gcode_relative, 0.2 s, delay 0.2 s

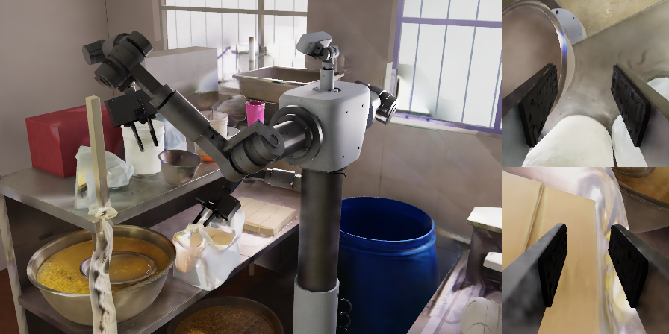R 495 71 181, 14 82 -56, 95 5 31, 30. L 434 355 599, -29 -8 -95, 38 90 -19, 40. Camera -756 1446 1102, 55 -76 -34, -81 -59 0

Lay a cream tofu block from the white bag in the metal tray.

T1 G91 G1 X-0.9 Y1.5 Z-1.4 A-0.5 B-0.8 C0.0 S70.1
T2 G91 G1 X0.0 Y0.0 Z0.0 A0.0 B0.0 C0.0 S39.8
